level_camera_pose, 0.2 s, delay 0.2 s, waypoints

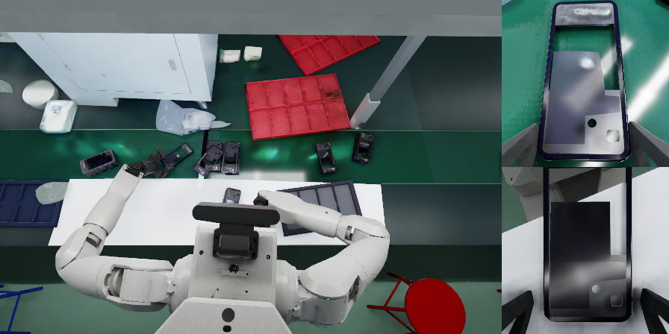R 39 1399 238, -14 91 -39, -93 2 38, 89. L -402 1399 557, 50 72 48, 67 3 -74, 73. Camera 1413, 1 93 36, 100 -2 0
R510850309486591461407502538089 L400850389550572548567503426073

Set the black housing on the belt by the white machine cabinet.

R509850309485590460407501537090 L400850389549573548567504426062
